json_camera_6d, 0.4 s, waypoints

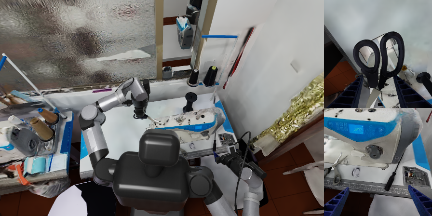R 382 267 1190, -27 -38 89, 95 -27 17, 103. L -120 47 1208, -1 52 85, 24 -83 51, 55. Camera 1369, 1 -52 -86
{"right": {"position": [0.382, 0.267, 1.190], "rotation": [-0.180, -0.886, -0.428, 0.947, -0.274, 0.169], "gripper": 0.103}, "left": {"position": [-0.120, 0.047, 1.208], "rotation": [-0.969, -0.216, 0.117, 0.245, -0.827, 0.506], "gripper": 0.055}}

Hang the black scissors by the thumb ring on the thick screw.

{"right": {"position": [0.382, 0.267, 1.190], "rotation": [-0.180, -0.886, -0.428, 0.947, -0.274, 0.169], "gripper": 0.103}, "left": {"position": [-0.041, 0.046, 1.218], "rotation": [-1.000, 0.002, -0.012, -0.008, -0.856, 0.518], "gripper": 0.014}}
